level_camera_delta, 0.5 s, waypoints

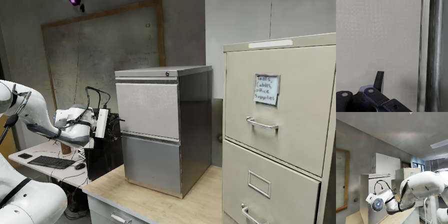R -262 359 1154, 72 37 58, -20 92 -34, 88. Camera 735, -1 23 97, 100 5 0

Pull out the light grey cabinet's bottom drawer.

R498566489499498500500
